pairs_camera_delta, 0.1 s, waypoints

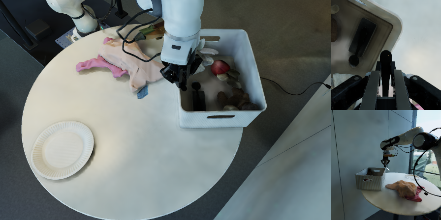R 51 -90 690, 5 52 85, -88 42 -21, 18. Camera 778, 1 -46 -89

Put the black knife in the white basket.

position x=+46 y=+11 z=-9 rotation rx=+0.2 ry=+8.7 rz=+10.3 grip=-18
